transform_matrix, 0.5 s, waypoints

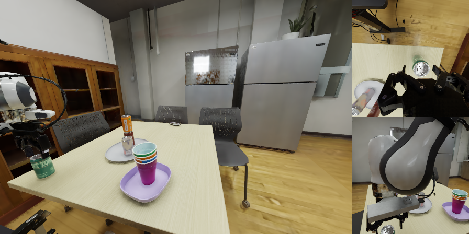R 378 400 103, -2 -2 -100, -5 100 -2, 87. Camera 101 -292 388, 94 22 -27, 22 -97 -3
matrix: -0.999 -0.046 -0.019 0.378 -0.045 0.999 -0.023 0.400 0.021 -0.022 -1.000 0.103; gripper: 0.087

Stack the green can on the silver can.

matrix: -0.999 -0.046 -0.005 0.382 -0.046 0.999 0.000 0.405 0.005 0.000 -1.000 0.084
